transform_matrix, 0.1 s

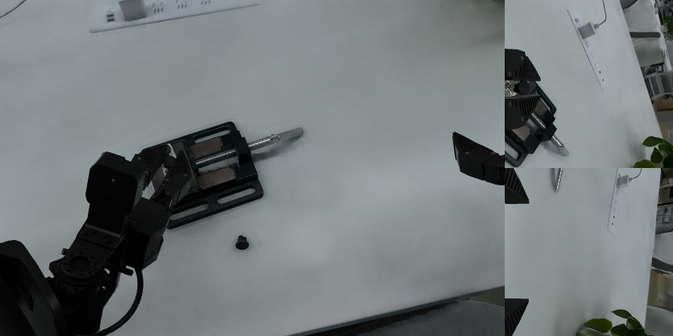R 485 -351 147, 79 21 -58, 26 -97 1, 108. L 540 50 102, 79 -38 -49, -50 -85 -16, 18. Camera 155 24 780, 46 -10 -88, -22 -98 0
right matrix: 0.559 0.260 0.787 0.485 0.158 -0.966 0.207 -0.351 0.814 0.009 -0.581 0.147; gripper: 0.108
left matrix: 0.354 -0.504 0.788 0.540 -0.371 -0.849 -0.376 0.050 0.859 -0.159 -0.487 0.102; gripper: 0.018

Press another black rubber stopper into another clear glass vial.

left matrix: 0.329 -0.477 0.815 0.547 -0.290 -0.873 -0.393 0.053 0.899 -0.107 -0.425 0.098; gripper: 0.010
